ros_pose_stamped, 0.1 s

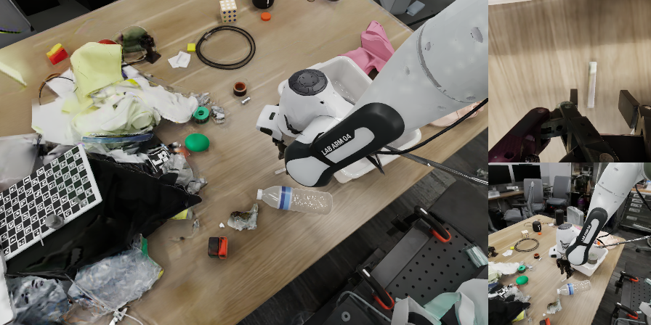R 540 76 46, 0 0 -100, -96 28 0, 42. Camera 310 406 826, 35 -28 -89, -62 -78 0
pose: {position: {x: 0.5397, y: 0.0757, z: 0.0462}, orientation: {x: 0.599, y: -0.801, z: -0.002, w: 0.000}}
gripper: {position: 0.0425}

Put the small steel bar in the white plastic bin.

pose: {position: {x: 0.5397, y: 0.0762, z: 0.0447}, orientation: {x: 0.600, y: -0.800, z: -0.001, w: 0.000}}
gripper: {position: 0.0420}
